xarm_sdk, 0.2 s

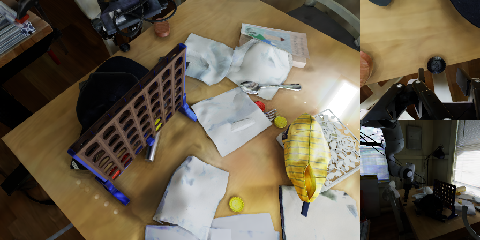R 386 376 52, -13 6 -99, -32 -95 -2, 49. Camera 838 71 548, -28 36 -89, 78 62 1
arm.set_servo_cartesian([386.0, 376.4, 52.2, -178.9, 8.1, -18.5])
arm.set_gripper_position(470)

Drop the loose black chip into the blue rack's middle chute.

arm.set_servo_cartesian([377.0, 382.1, 34.6, -179.9, 11.6, -18.2])
arm.set_gripper_position(471)
